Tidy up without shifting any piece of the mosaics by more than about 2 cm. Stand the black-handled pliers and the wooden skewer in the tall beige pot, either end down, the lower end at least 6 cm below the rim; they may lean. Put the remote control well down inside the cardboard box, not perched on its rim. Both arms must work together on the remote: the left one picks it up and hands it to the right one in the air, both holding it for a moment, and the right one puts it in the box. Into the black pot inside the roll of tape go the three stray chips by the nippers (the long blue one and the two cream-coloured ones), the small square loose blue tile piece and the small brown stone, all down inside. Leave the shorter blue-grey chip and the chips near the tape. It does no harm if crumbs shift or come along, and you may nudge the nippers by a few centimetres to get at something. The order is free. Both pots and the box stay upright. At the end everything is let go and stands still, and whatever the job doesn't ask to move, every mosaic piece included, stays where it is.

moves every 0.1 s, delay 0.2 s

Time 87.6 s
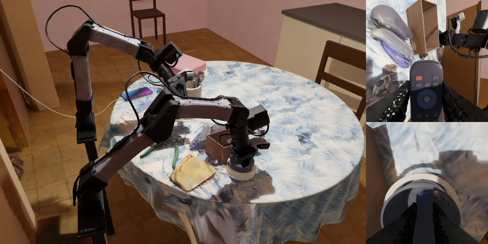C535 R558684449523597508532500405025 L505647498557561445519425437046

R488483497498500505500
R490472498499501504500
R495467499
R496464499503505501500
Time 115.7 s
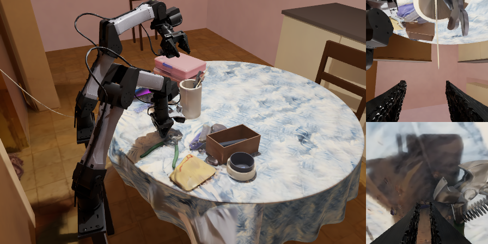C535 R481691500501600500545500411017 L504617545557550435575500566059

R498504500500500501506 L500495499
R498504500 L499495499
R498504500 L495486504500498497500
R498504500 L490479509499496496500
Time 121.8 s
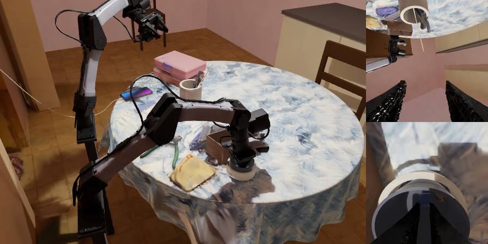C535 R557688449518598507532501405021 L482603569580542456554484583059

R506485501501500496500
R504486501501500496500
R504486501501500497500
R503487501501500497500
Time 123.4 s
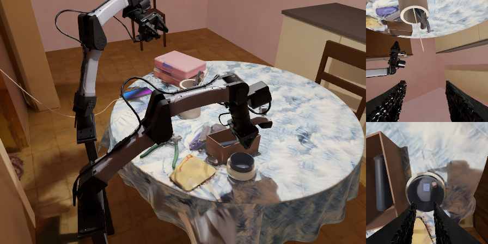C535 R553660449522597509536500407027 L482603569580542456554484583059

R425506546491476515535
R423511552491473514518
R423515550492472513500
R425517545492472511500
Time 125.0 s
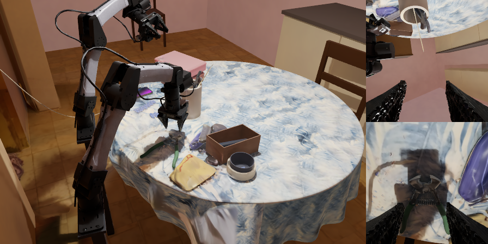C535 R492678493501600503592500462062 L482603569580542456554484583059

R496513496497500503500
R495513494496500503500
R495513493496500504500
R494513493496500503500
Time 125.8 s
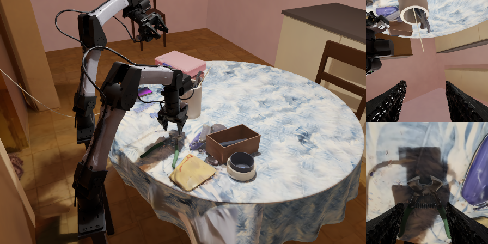C535 R492680493501600502592500462062 L482603569580542456554484583059

R499506498
R499505499
R499502499
hold
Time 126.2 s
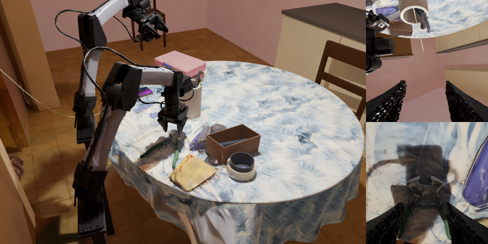C535 R492681492500600501592500462062 L482603569580542456554484583059

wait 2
R500503500
R500508501501500500500
R500513501
R500517502
R501518503
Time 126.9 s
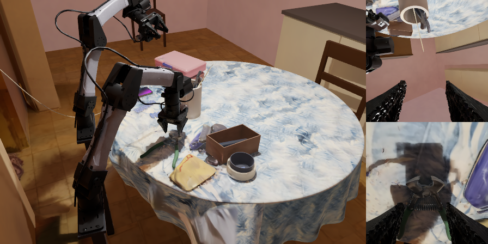C535 R491684491499600500592501462062 L482603569580542456554484583059

R502518504
R501516503
R502513504502500499500
R502508505502500499495
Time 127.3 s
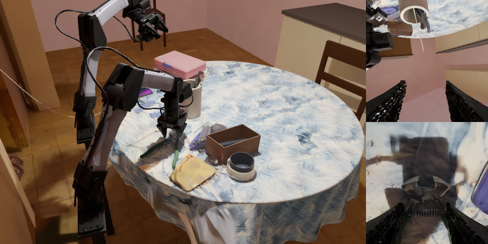C535 R491689490499600499592501462062 L482603569580542456554484583059

R502504506502500499495
R502502505502500499491
R501502504501500500491
R501502504501500500494
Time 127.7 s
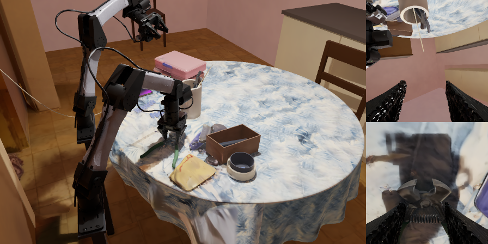C535 R491689491500600499592500462053 L482603569580542456554484583059

R501502504
R501502504
R501502504
R501502503
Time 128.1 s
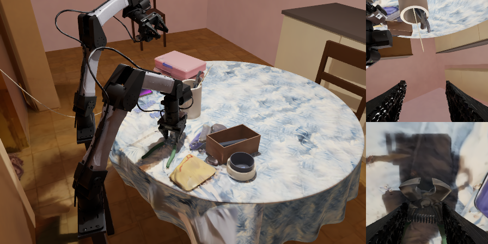C535 R491690491500600499592500462050 L482603569580542456554484583059

R501502503
R501502503
R499502504501498500500
R498502504501496500500
R496502505501495500500
R494502506501493500500
R492502507501491500500
R490502509500489500500
R488502509500488500500
R487501510501488501500
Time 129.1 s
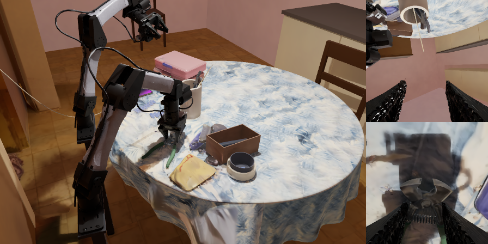C535 R491690491500600499594500465050 L482603569580542456554484583059

R486500510501489501500
R486499509501489501500
R486498509501489501500
R486497508501489502500
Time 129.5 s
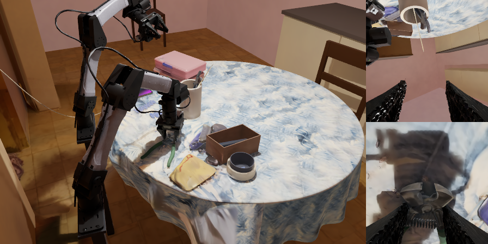C535 R489691493501600499597498474050 L482603569580542456554484583059

R486497508501489502500
R486497507501489502500
R485497508501489502500
R484497508501488502500
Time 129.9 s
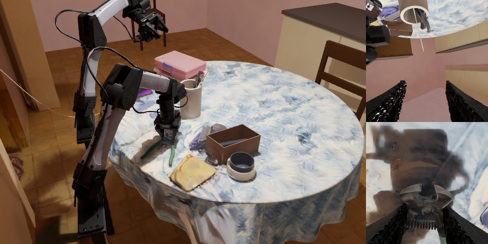C535 R487691495502600499598498482050 L482603569580542456554484583060

R484497508501489502500
R484497507501490502500
R487497505501492502500
R489497504502495503500
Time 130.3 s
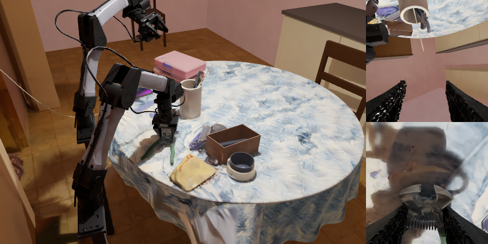C535 R484691497502600499599498490050 L482603569580542456554484583060

R491497503502496503500
R491497503502496503500
R491497503502496503500
R491497503501497502500
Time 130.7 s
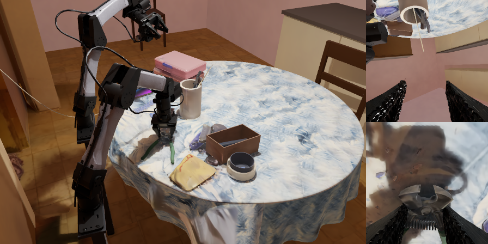C535 R484691497502600499600498491050 L482603569580542456554484583060

R492497502501497502510
R493497501501498502510
R497497499501499501506
R500497497
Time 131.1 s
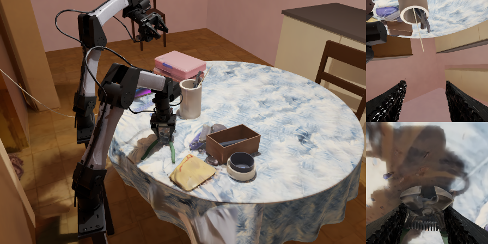C535 R482691498500600500600500495059 L482603569580542456554484583060

R500497497
R501497497
R500497498
R500497498
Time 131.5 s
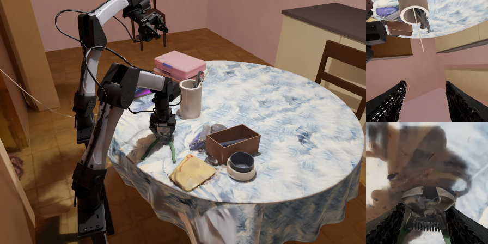C535 R482691498500600501600500496059 L482603569580542456554484583060

R499485495498502501500
R497473492497502501500
R500463495499506500500
R505454502502509498500
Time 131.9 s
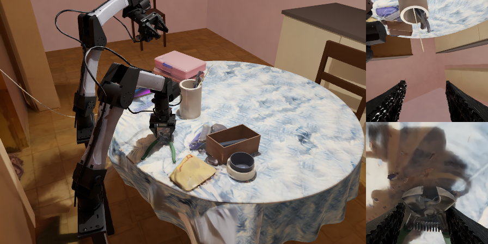C535 R481690497498600499600502495059 L482603569580542456554484583060

R509458501505515496500
R511467497505520496500
R509479490504525496500
R508490484503527497500
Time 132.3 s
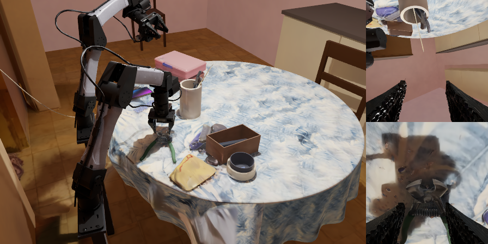C535 R480681497499600503599501485059 L482603569580542456554484583060

R510496483503529497495
R514494488505530496495
R516492492507530495491
R516491493508530494491
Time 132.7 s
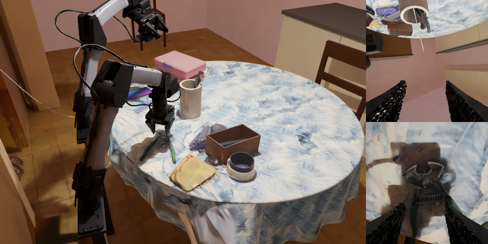C535 R479683490498600500594502465055 L482603569580542456554484583060

R515492494508527494491
R515494495508524493491
R513502497506518494491
R512509498504513495491
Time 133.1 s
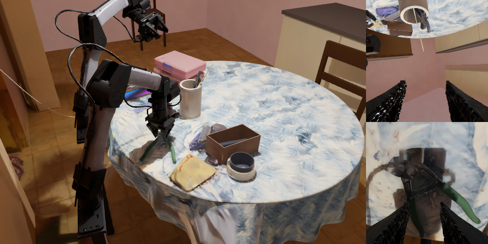C535 R480684485499600504583502444041 L482603569580542456554484583060

R512505502503509495491
R514499505503506495491
R515495507504505495491
R514495506503504495491
